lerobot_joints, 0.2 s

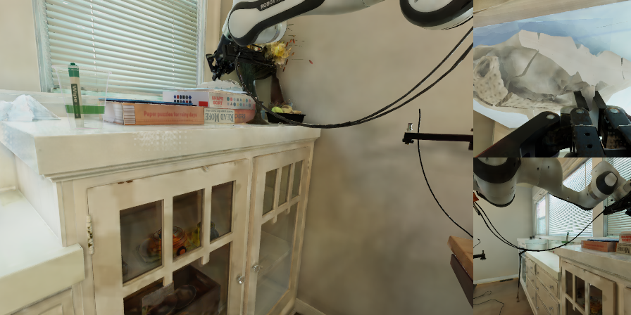R joints -9 50 -16 -49 -3 143 21, 885 -311 162, 59 -39 -70, 55 84 0, 9. Camera 396 509 63, 42 -89 -20, -90 -44 6
{"j1.pos": -9.4, "j2.pos": 49.8, "j3.pos": -15.7, "j4.pos": -49.4, "j5.pos": -3.1, "j6.pos": 142.9, "j7.pos": 21.5, "grip.pos": 11}

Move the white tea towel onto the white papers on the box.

{"j1.pos": -9.3, "j2.pos": 48.2, "j3.pos": -16.5, "j4.pos": -52.4, "j5.pos": -3.5, "j6.pos": 145.3, "j7.pos": 22.4, "grip.pos": 0}
